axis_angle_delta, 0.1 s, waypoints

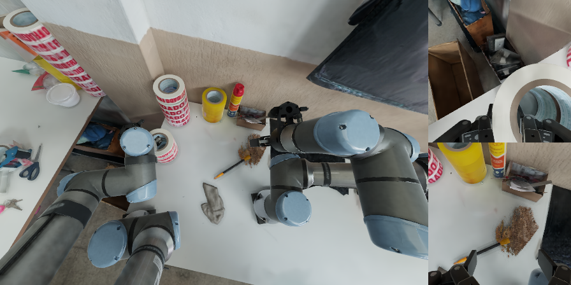R 249 -247 270, 34 0 -94, 0 -100 0, 87. L 325 228 118, 27 22 -94, 64 -77 0, 35. Camera 77 7 751, 37 -12 -92, -15 -99 7

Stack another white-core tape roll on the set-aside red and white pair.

right position: 0.0 0.0 0.0; rotation: -0.07 -0.99 -0.08 0.4; gripper: 8.7
left position: 0.0 0.0 -1.0; rotation: 0.37 0.85 0.38 0.4; gripper: 5.4
